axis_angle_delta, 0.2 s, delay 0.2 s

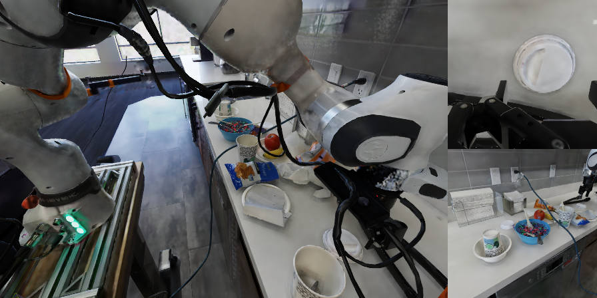R 660 -247 76, 2 -2 -100, 2 100 -1, 88. Camera 315 -445 496, 17 81 -55, 97 -23 -3

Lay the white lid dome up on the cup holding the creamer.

position: -0.2 0.6 -0.5; rotation: 0.54 0.77 0.34 1.7; gripper: 8.8
